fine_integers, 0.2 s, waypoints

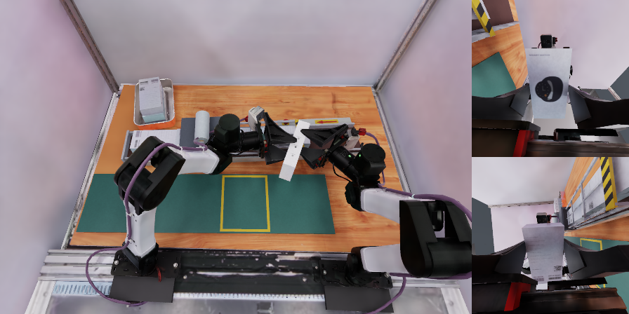R 338 -150 198, 75 66 -4, -5 1 -100, 79. L 310 -107 202, 18 -98 -2, 3 -2 100, 85. Camera -111 20 855, 50 4 -86, 5 -100 -2
33786,-14989,19756,-14838,7053,-6213,7916,31005,-10671,20159,15836,1578,1203,8506

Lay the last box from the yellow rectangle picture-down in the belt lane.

34215,-16012,19411,-14913,7419,-6360,6649,32121,-9776,19965,15866,1907,1432,8580
